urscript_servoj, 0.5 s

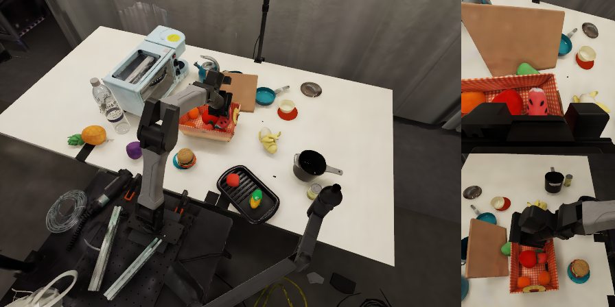R joints -4 123 98 -30 6 -10, 511 -65 103, 55 -15 -82, 0 -98 19, 38. Camera -144 -339 918, 51 19 -84, 34 -94 0
servoj([-0.0756, 2.1534, 1.7134, -0.5258, 0.1120, -0.1712])
rq_move(124)

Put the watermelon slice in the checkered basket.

servoj([-0.0742, 2.1513, 1.6867, -0.5110, 0.1204, -0.1877])
rq_move(62)
